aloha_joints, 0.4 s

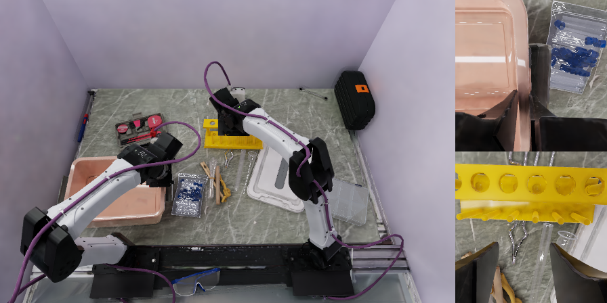R joints 38 121 108 -49 24 34, 420 -39 137, 59 -5 -81, -4 -100 4, 56. L joints -35 73 59 -59 -18 -35, 216 193 147, 41 8 -91, 7 -100 -6, 13. Camera -166 9 965, 52 -3 -86, -2 -100 2
[-0.607, 1.270, 1.035, -1.028, -0.307, -0.614, 0.15, 0.663, 2.120, 1.880, -0.848, 0.411, 0.586, 0.63]

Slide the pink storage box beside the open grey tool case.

[-0.618, 1.275, 1.050, -1.006, -0.274, -0.619, 0.00, 0.663, 2.120, 1.880, -0.848, 0.411, 0.586, 0.62]
